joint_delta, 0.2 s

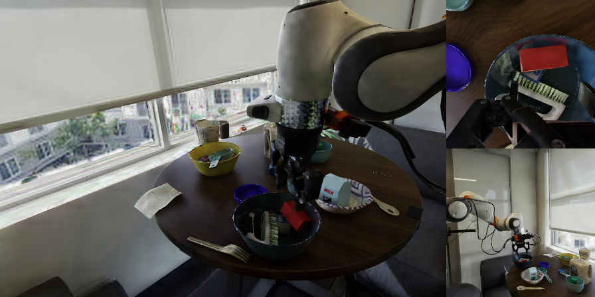R joints 16 4 8 -112 -8 121 -35, 553 221 104, 12 -6 -99, -89 43 -13, 69. Camera 298 622 412, 69 -62 -38, -69 -72 -8

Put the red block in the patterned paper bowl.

R498481500469498526451499
